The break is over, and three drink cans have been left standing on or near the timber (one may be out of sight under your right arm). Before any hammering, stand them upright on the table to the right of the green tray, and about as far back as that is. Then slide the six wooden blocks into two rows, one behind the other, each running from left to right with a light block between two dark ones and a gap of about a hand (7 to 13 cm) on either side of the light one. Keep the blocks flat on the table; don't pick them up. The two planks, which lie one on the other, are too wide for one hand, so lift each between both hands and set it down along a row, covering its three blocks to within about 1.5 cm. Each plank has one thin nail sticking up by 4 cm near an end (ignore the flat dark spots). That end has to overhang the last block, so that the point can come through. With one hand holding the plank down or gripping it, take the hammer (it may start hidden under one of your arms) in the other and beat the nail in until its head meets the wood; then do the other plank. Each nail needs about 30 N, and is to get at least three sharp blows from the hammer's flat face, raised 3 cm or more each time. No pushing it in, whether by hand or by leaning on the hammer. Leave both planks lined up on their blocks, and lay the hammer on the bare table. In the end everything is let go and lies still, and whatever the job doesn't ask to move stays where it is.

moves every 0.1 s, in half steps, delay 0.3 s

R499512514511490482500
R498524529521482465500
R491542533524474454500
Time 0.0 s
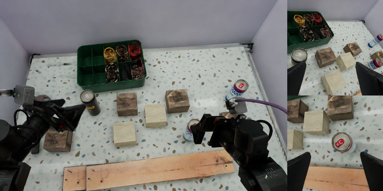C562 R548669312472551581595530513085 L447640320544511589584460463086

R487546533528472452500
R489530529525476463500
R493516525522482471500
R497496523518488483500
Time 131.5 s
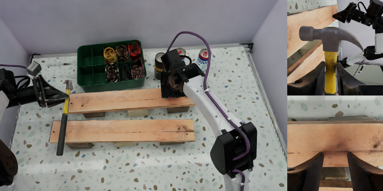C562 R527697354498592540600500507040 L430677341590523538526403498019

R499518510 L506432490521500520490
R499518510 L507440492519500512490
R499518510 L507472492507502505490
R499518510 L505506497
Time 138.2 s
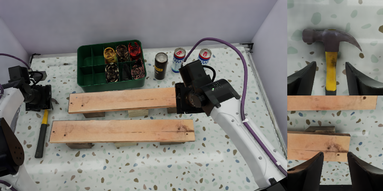C562 R537676330497590544600500507040 L390715349497594535600500508050

L502418492
L501380497
L502362499
L504358491
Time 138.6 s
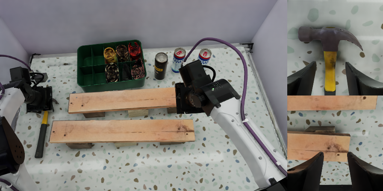C562 R537676330497590544600500507040 L391716347498595532600499508050

L507378480
L509394476
L508422474
L507440480
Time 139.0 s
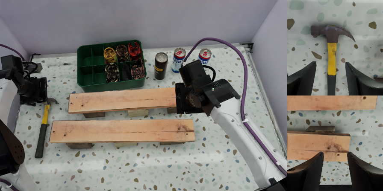C562 R537676330497590544600500507040 L390701350498595533600499508050

L507454484
L505456488
L503454494507500500500
L502454496508500502500
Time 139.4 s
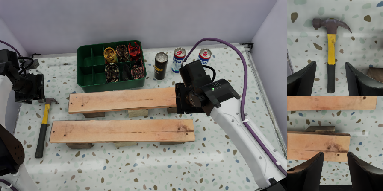C562 R537676330497590544600500507040 L390695348499595530600499508050

L502456499508500502500
L501466502508500502500
L501484502
L500502500
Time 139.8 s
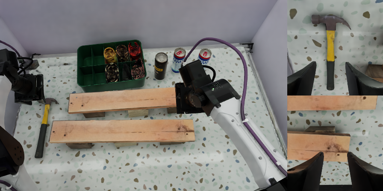C562 R537676330497590544600500507040 L391693347499595530600498508050

L500512500
L500514500
L500512500
L500512500
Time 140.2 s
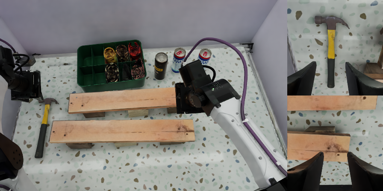C562 R537676330497590544600500507040 L391688347498594534600499508050

L500512500
L500512500
L500512500
L500512500
L500512500
L500512500
L500510500
L500506500
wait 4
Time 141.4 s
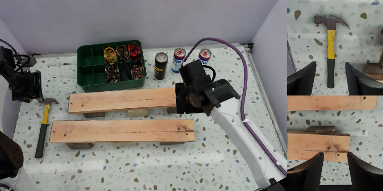C562 R537676330497590544600500507040 L391689347498594533600499508050

hold
hold
hold
hold
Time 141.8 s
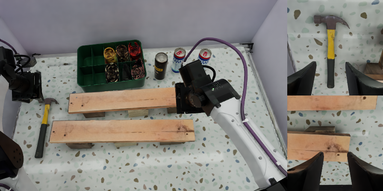C562 R537676330497590544600500507040 L391690347498595533600499508050

done
